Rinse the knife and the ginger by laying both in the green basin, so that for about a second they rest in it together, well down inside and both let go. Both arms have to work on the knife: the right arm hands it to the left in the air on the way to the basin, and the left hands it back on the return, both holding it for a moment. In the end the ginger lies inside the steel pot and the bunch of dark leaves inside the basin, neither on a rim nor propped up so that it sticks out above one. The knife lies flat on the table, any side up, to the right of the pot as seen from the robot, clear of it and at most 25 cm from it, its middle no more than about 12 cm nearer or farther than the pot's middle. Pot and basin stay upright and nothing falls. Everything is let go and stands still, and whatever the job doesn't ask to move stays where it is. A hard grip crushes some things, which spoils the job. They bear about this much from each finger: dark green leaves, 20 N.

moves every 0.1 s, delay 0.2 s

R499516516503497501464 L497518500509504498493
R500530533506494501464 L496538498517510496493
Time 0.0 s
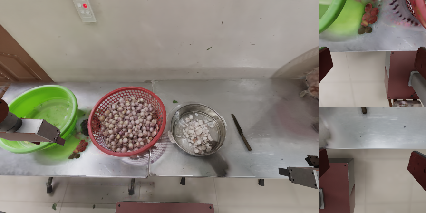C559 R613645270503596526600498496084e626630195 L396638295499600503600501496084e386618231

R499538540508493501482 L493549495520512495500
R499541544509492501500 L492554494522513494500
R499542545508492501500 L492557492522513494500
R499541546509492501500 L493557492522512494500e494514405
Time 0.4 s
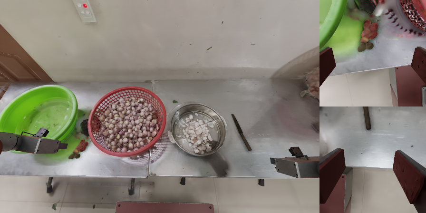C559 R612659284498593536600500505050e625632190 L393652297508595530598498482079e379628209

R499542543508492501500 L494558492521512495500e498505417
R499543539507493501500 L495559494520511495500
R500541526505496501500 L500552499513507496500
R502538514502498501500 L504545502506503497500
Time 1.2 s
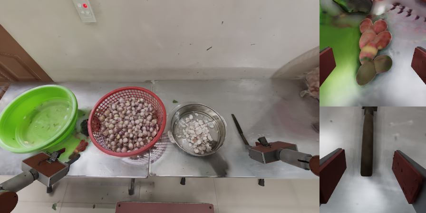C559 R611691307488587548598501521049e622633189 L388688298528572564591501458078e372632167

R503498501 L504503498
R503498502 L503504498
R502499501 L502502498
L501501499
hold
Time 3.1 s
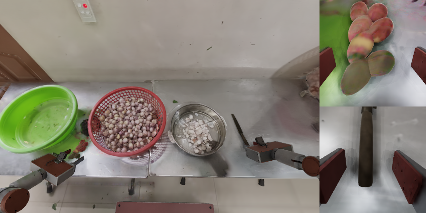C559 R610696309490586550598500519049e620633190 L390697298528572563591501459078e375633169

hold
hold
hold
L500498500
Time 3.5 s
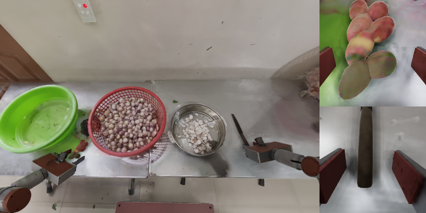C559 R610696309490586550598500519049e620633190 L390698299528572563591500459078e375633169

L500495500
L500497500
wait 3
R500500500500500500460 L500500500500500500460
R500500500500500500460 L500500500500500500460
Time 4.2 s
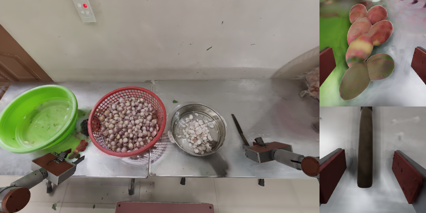C559 R610696309490586550598500519049e620633190 L390697299528572563591501458078e375633169

R500500500500500500471 L500500500500500500460
R500500500500500500485 L500500500500500500460
R500500500500500500486 L500500500500500500460
R500500500500500500486 L500500500500500500460
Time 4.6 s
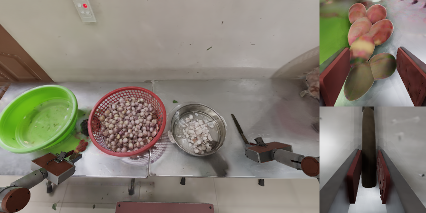C559 R610696309490586550598500519015e620633190 L390697299528572563591501459045e375633169

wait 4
R495483500500499500490 L497481494
R491466499500498500490 L494463488
R478460498500493500490 L495449490
R464458497500489500490 L497441493
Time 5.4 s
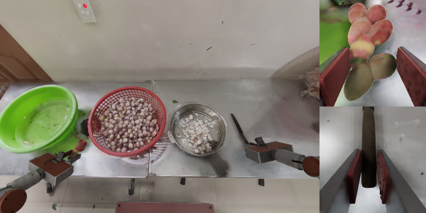C559 R608692309490587549598500521015e620633190 L390691298529572563591500458045e374633168

R458458497500488500490 L497438499
R456459497500487500490 L496437503501498500490
R452466496500486500490 L481447516501489500490
R448472497500485500490 L468457528500482500490
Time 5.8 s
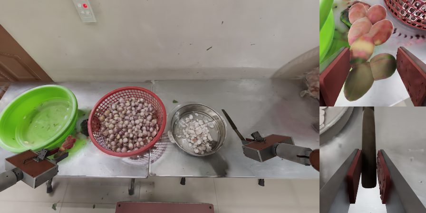C559 R594674308482587547593500536015e619632195 L389666295529572563591500459045e374632170

R444479496500484500490 L463470538500475498490e583503573
R443483496500484500490 L460484543501472498490e538493554
R442487496500484500490 L456496543501473500490
R441490496500483500490 L453505542500473501490
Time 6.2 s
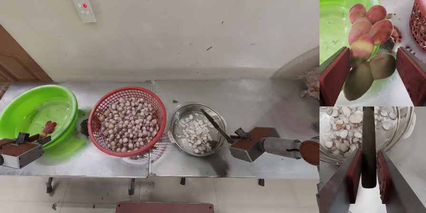C559 R571663306472587541583500557015e613631204 L374651307509572569599499488045e401635192

R440492495500483500490 L455515540500473501490
R440492495500483501490 L458523538500474501490e502488532
R440492494500483501490 L463533535500478501490e492490526
R440491495500483500490 L465542530500481501490
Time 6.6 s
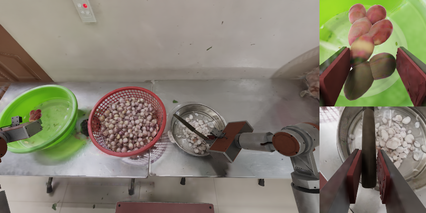C559 R545659304462587533565500576015e603629212 L354656325479572566595499531045e409630209

R440491495500483500490 L470547527500483501490
R439491495500483500490 L475551524499485501490
R441492495500483500490 L477548522500486501490e479484528
R440490495500483501490 L478546520500487500490e471481530
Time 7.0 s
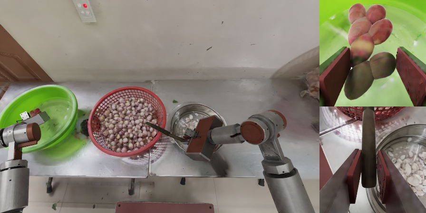C559 R519656302455587522543500590015e591624222 L340675338461572557582499558045e407625221

R439491494500483501490 L485533512499494501490
R440491494500483500490 L495519506499499501490
R443492494499484500490 L498513502
R446492495499485500490 L500511500
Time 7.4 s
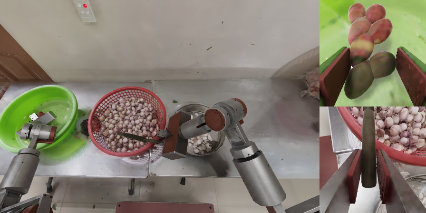C559 R494653300451587509518500598015e577615231 L333692344452572550572499570045e399619231

R470495497500492500490e484480513 L499506500
R491496499e499495505
hold
hold
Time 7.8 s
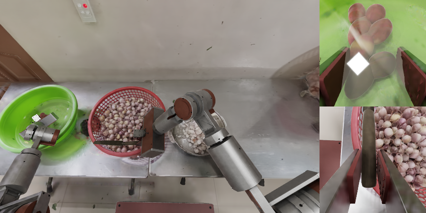C559 R476650299450587500501501600015e565604238 L332695345452572550572499570045e397618233

hold
L500500500500500500526
L500500500500500500526
L500500500500500500518
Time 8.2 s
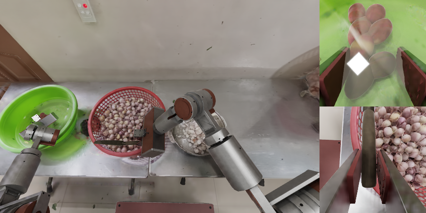C559 R477650299450587500502500600015e566604238 L332695345452572550572499570048e397618233

hold
hold
hold
L504481499500502500500
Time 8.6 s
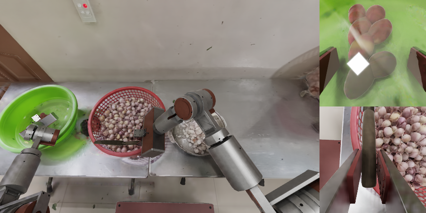C559 R477650299450587500502500600015e566604238 L332695345452572550572499570070e398618232

L509462497500504500500
L525458490499512499500
L540458486498521500500
L545459484498524500500e499522462
L547460484498525500500e485519464
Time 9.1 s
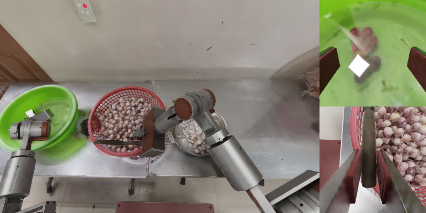C559 R477650299450587500502500600015e566604238 L339678343459572556582502558070e403622226

L550467482498527500500
L550470481498527500500
L551476481498527500500
L551481481498528501500
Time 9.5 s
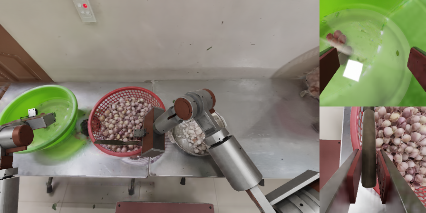C559 R477650299450587500502500600015e566604238 L360662335483574565598504521070e400630212

L551484481497528501500e472502488
L550485481497528501500e472499494
L550485482498528501500
L550485482498528500500
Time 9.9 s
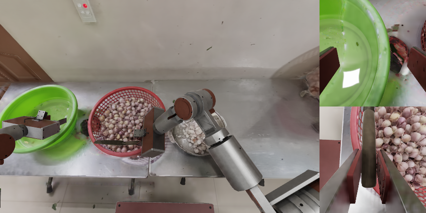C559 R477650299450587500502500600015e566604238 L383654327510576564597506478070e390631207

L549484481497528501500
L550484482497527501500
L550484482498528500500
L550484481498528501500
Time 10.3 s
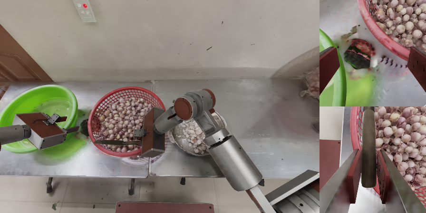C559 R477650299450587500502500600015e566604238 L405648318534579551579505439070e382629209

L550483482498528501500
L550483482498528501500
L549483482498528501500
L550483482498528501500
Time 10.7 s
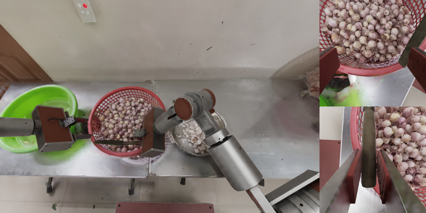C559 R477650299450587500502500600015e566604238 L427641310550581530546504411070e379624220

L551489484498525501500
L552496486498522500500
L545505492499513500500
L538513497500505500500
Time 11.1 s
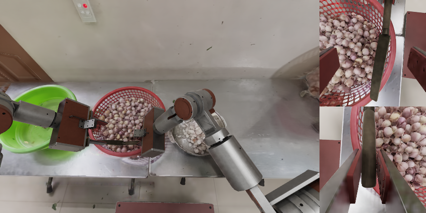C559 R477650299450587500502500600015e566604238 L449636302556583506508501400070e383617232

L520509499
L505502499
hold
hold
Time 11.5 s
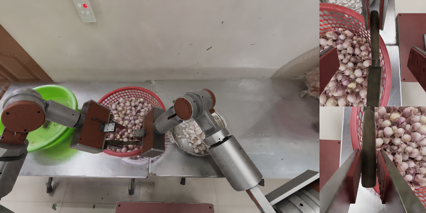C559 R477650299450587500502500600015e566604238 L462640300556583500499500400070e390617235

L504510499500500500474
L508519498500500500474
L509521498499500501490
L509520498
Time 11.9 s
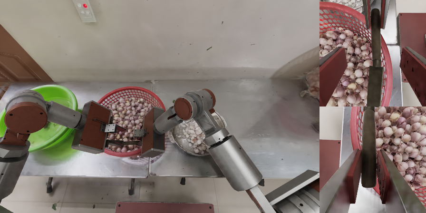C559 R477650299450587500502500600015e566604238 L462642300556583500499501400051e391617234

L510517499
L509515499
L505508499
L501502500
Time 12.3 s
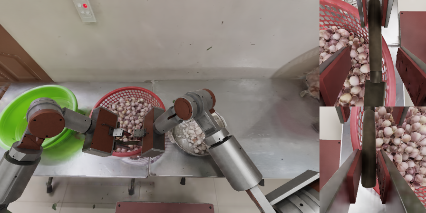C559 R477650299450587500502500600015e566604238 L466650299555583500499500400045e393619232

hold
hold
hold
L501500500500500500460
L501500500500500500460
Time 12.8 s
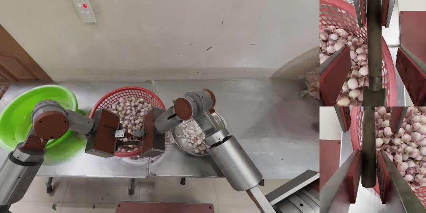C559 R477650299450587500502500600015e566604238 L467652299555583499499500400045e393620232

L500500500500500500474
L500500499500500500487
L500500500500500500487
L500500500500500500487
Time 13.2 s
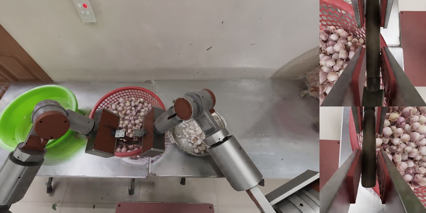C559 R477650299450587501502500600015e566604238 L467652299555583499499500400014e394620232

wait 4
R500500500500500500540
R500500500500500500540
R500500500500500500540
R500500500500500500526
R500500500500500500513
hold
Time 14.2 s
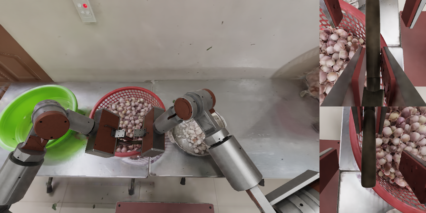C559 R477650299450587501502500600070e566604238 L467652299555583499499500400014e394620232

hold
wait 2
R506490500500500501500 L481500501
R512480500500500502500 L462500502
R514478500500500503500 L450500511500491499490
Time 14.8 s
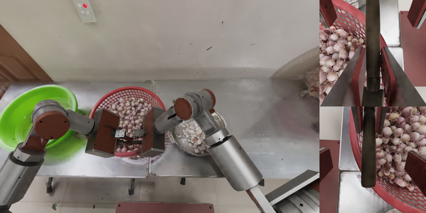C559 R477649299450587501502500600077e566604238 L466652299555583499499500400014e392620231

R515479499 L444499520500484499490
R509489500 L443500524499481499490
R502498500 L444500527499479499490
Re506500503 L443500528499479499490
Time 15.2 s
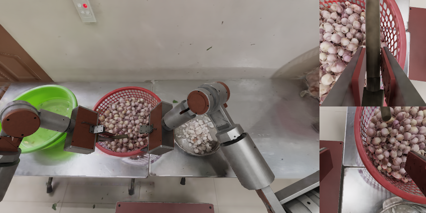C559 R482641299447585501502500600077e570606239 L445651305556583508515500401014e382620228

Re507500504 L444499527499479499490
L443499527500479499490
L444499527500479499490
L444499527499479499490
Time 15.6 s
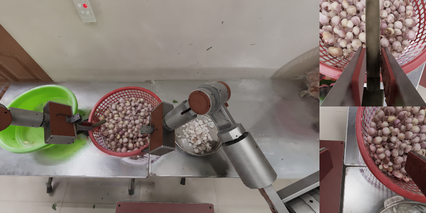C559 R483641298447585500502501600077e572605240 L421651318552582524545498411014e375620225

L444500527499479499490
L444503528500479499490
L444507527500479499490
L447517525499480499490
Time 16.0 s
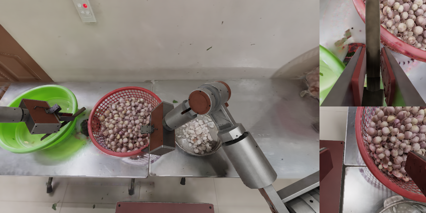C559 R483641298447585500501501600077e572605240 L396651330543581539571496430014e371618224

L450525524499482499490
Re506500503 L456536521499484499490
Re506500503 L461543519500485499490
L466549516500487499490
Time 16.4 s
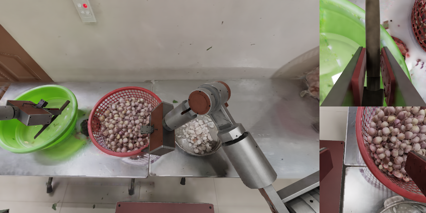C559 R483641298447585500501501600077e572605240 L374660341532581549588494454014e370616226

L470552514499488499490
L472548514499489499490
L475545513500490500490
L485531508500494500490
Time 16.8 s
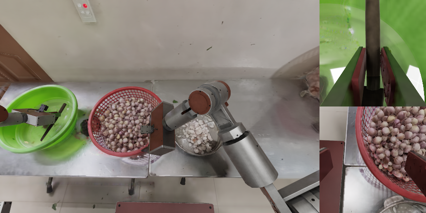C559 R483641298447585500502501600077e573605241 L359681348522581554596492473014e370613230

L495519503
L499513502
L500510501
L500505500
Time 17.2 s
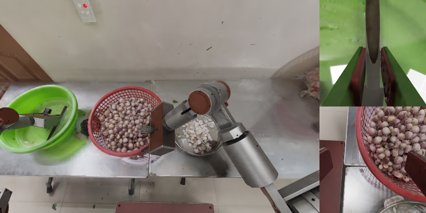C559 R483641298447585500501501600077e573605241 L353694351518581556598492480014e370608236

hold
hold
hold
L500500500500500500540
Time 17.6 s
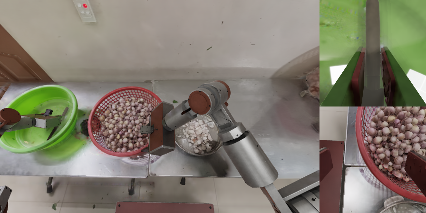C559 R483641298447585500501501600077e573605241 L353696352518581556598492480014e370607238

L500500501500500500540
L500500500500500500540
L500499500500500500527
L500500500500500500514
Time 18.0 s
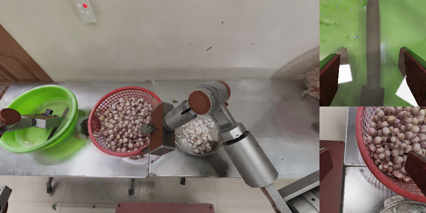C559 R483641298447585500501501600077e573605241 L353696352518581556598492480056e370607238

hold
hold
hold
hold
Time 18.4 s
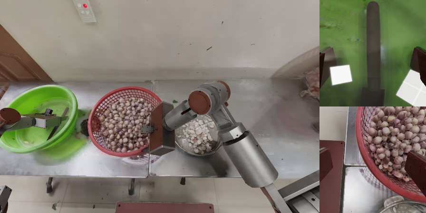C559 R483641298447585500501501600077e573605241 L353695352518581556598492480076e370608237

L499487500
L498473500500498500500
L491479496498488501500
L485487494496480501500
L482498492495477502500
L481502493496475502500
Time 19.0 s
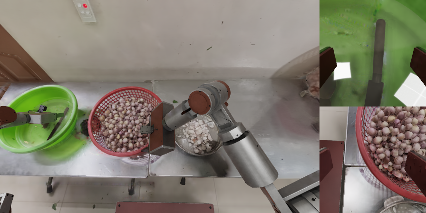C559 R483641298447585500501501600077e573605241 L350687351511582556599492493076e372612233

L481503493496475502500
L482503493496475502500
L482503494496475502500
L481502494495475502500
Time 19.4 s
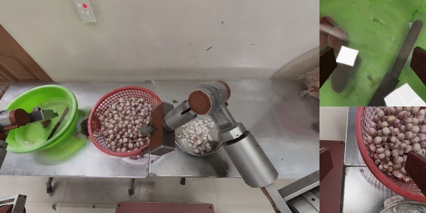C559 R483641298447585500501501600077e573605241 L341687348488585551595494532076e380614234

L482501494495477501500
L484501495496479501500
L492500498498489501500
L499499501
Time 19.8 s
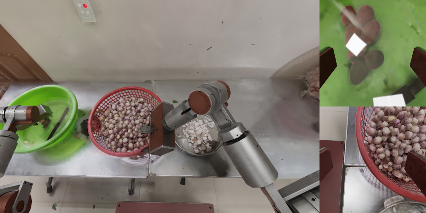C559 R483641298447585500501501600077e573605241 L333689345470588537575498566076e385610240

hold
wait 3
L500503500501498500500
L501506500501497500500
L501507500500497501500
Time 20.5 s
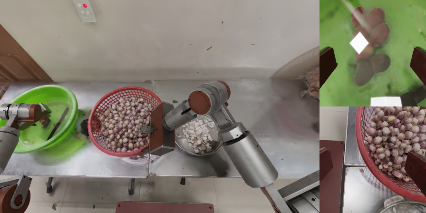C559 R483641298447585500501501600077e573605241 L332689345467588534571499570076e385607243

L501508500500497501500
L500507500
L500507500
L500508500
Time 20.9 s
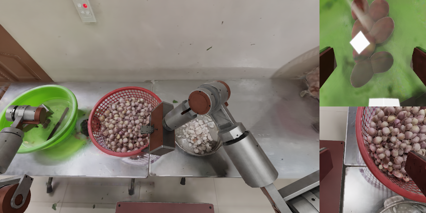C559 R483641298447585500501501600077e573605241 L332693344465588533568500573076e385606244

L500508500
L499506500
L500504501
L500502501
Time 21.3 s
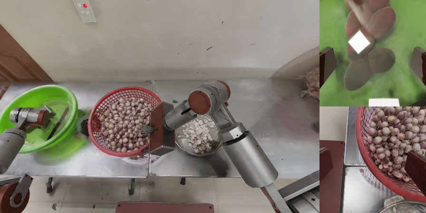C559 R483641298447585500501501600077e573605241 L333696344465588533568500573076e385605245

hold
hold
hold
L500500500500499500460
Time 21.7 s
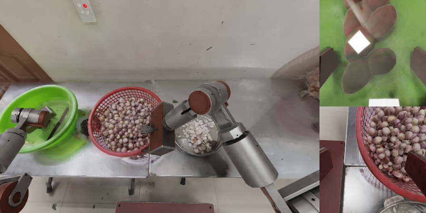C559 R483641298447585500501501600077e573605241 L333697344465588533568500573076e385605246

L500500500500499500460
L500500500500500500460
L500500500500500500460
L500500500500500500460
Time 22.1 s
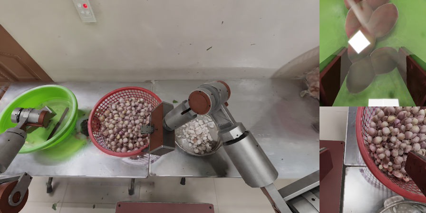C559 R483641298447585500501501600077e573605241 L333697344465588532567500574047e385604246

L500500500500500500460
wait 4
L505482498500503500490
L510464497500505500490
L524458491500513499490
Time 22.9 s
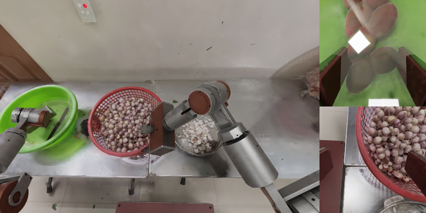C559 R483641298447585500501501600077e573605241 L333695345465588533569500573047e385606244

L537457486500521499490
L543457484501523499490
L545460483500524500490
L546468483500525500490
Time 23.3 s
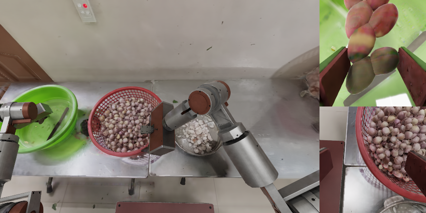C559 R483641298447585500501501600077e573605241 L344676341474588541584500554047e392616234

L548475483500527499490
L548480483500527499490
L548485483500527500490
L548490482500527500490e490508483
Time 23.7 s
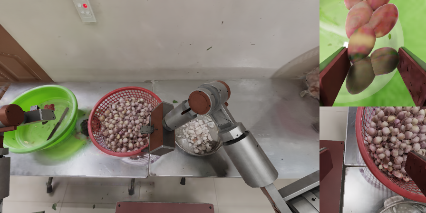C559 R483641298447585500501501600077e573605241 L364662333492588547599500516047e395623225

L548493482500527499490e488507486
L547494482500527500490
L547494482500527500490
L548494482499528500490
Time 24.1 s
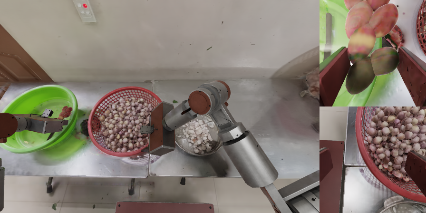C559 R483641298447585500501501600077e573605241 L386658326512588546597500474047e392626219

L548493482499528500490
L547493482500527500490
L547493482500527499490
L547493483500527499490
